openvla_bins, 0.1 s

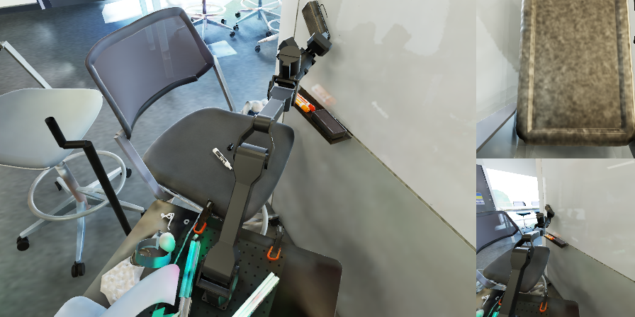R 252 -364 920, 59 -76 27, 26 -14 -96, 48. Camera 751, 0 -69 -72

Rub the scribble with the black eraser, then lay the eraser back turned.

129 127 125 130 129 128 123
